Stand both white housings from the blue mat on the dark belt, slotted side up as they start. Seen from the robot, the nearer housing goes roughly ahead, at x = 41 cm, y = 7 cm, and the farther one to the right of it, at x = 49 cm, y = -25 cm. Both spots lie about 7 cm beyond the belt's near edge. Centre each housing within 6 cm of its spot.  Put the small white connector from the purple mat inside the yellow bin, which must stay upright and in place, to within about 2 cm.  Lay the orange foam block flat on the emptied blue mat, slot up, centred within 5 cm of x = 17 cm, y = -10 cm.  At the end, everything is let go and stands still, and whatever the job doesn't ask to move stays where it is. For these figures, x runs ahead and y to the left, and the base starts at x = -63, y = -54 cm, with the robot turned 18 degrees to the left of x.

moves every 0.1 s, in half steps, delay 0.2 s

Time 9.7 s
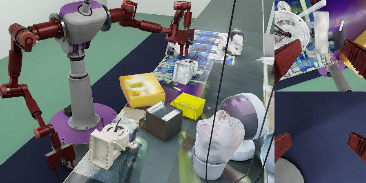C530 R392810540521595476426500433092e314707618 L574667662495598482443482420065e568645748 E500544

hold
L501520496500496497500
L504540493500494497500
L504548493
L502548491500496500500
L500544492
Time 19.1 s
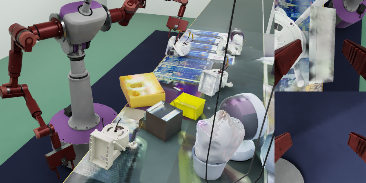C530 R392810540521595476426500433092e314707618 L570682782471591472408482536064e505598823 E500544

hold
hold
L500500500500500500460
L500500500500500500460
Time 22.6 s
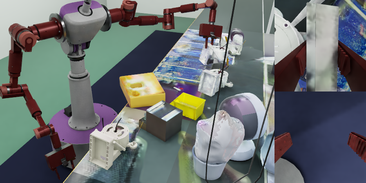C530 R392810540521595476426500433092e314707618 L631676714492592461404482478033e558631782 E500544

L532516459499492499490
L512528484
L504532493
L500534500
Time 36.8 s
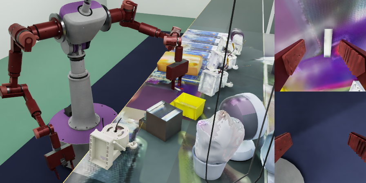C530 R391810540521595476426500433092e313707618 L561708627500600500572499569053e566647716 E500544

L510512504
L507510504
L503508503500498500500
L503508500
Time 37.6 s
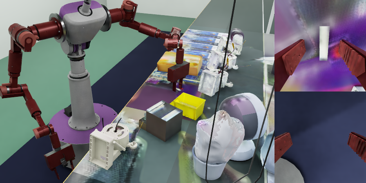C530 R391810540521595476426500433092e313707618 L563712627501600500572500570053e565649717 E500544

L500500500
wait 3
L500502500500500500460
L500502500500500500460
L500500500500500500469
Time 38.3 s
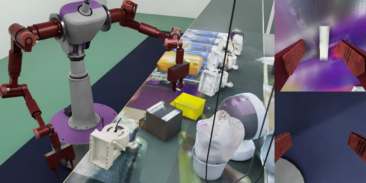C530 R391810540521595476426500433092e313707618 L563712628501600500572500569042e565649717 E500544

L500496500500500500483
L500498500500500500489
L500500500500500500489
L500500500500500500489
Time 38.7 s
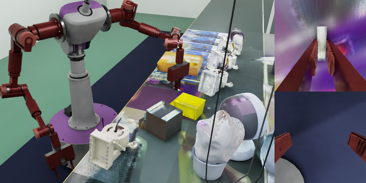C530 R391810540521595476426500433092e313707618 L563712627500600500572500569012e565648717 E500544

L500484500
L500470500
L500466500
L500464500
L500478500
L501494499
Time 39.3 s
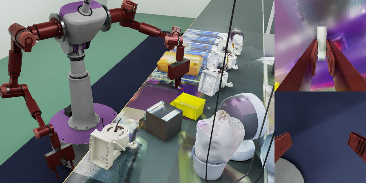C530 R391810540521595476426500433092e313707618 L563706628500600500572500570012e566647717 E500544

hold
hold
L501482490497486500490
L502464480494472500490
L503448467490462499490
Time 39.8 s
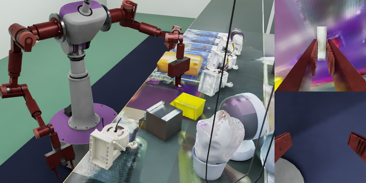C530 R391810540521595476426500433092e313707618 L563704627501600499570500571012e566645716 E500544

L503438459487452499490
L501440452486450498490
L501448446486450498490
L499458442486450501490
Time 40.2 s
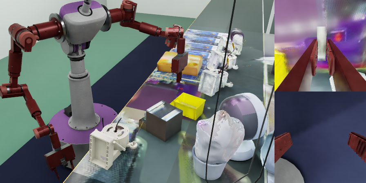C530 R391810540521595476426500433092e313707618 L564693620502600492544506590012e566642713 E500544

L499462436486450501490
L497472432487450499490
L496480428486448498490
L494488421486448498490
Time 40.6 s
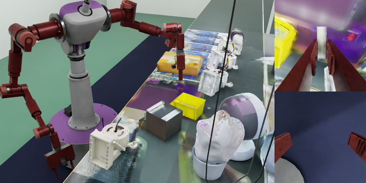C530 R392810540521595476426500433092e313707618 L564684608508598484505516599012e565640705 E500544

L492496420487450499490
L492500417487450499490
L492502417487450499490
L491502418487450499490
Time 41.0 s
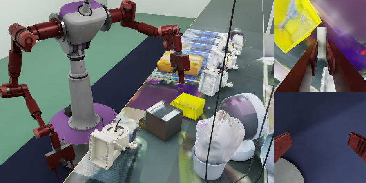C530 R392810540521595476426500433092e313707618 L563682591517596478466526590012e560639693 E500544

L492502420487450499490
L497514429489456498490
L502526439490464499490
L511548456494482500490
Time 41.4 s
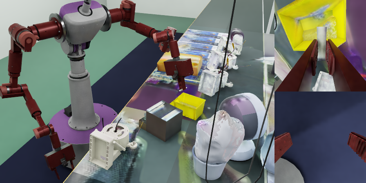C530 R392810540521595476426500433092e313707618 L562683574526594477435535567012e551637678 E500544

L517564467
L517568475
L516568482
L514554488
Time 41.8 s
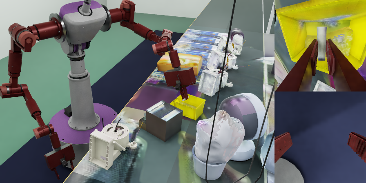C530 R391810540521595476426500433092e313707618 L565693565530593477427537558012e545639671 E500544

L511542491
L507522495
L503506500
hold
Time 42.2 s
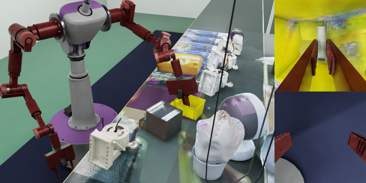C530 R391810540521595476426500433092e313707618 L568704562530593477427537558012e542643670 E500544

hold
L500500500500500500521
L500500500500500500521
L499500499500500500509
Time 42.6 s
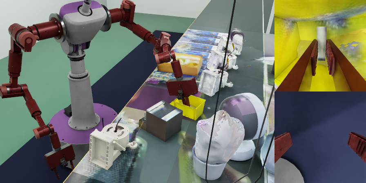C530 R391810540521595476426500433092e313707618 L568704562530593477427537558017e541643670 E500544

hold
hold
hold
L490468507
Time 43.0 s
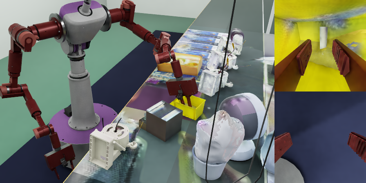C530 R391810540521595476426500433092e313707618 L568704562530593477427537558032e542643670 E500544

L479436516
L471400522
L464380530
L470392524
L477420519
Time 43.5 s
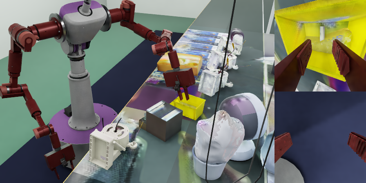C530 R391810540521595476426500433092e313707618 L563689566530593478427537558032e545638671 E500544

L488458510
L499488501
hold
hold
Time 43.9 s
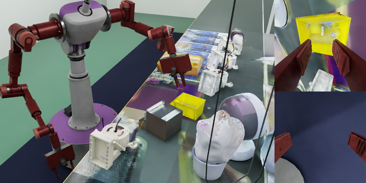C530 R391810540521595476426500433092e313707618 L559674569530593477428538558032e547632672 E500544

hold
hold
hold
hold
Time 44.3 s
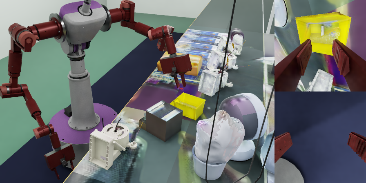C530 R391810540521595476426500433092e313707618 L559674569530593477428538558032e547632672 E500544

hold
hold
hold
hold
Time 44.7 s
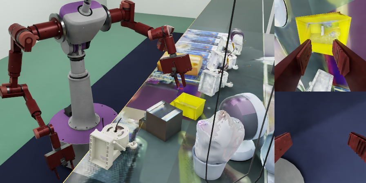C530 R391810540521595476426500433092e313707618 L559674569530593477428538558032e547632672 E500544

hold
hold
hold
hold
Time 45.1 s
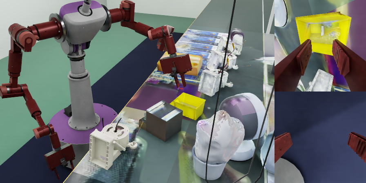C530 R391810540521595476426500433092e313707618 L559674569530593477428538558032e547632672 E500544

done
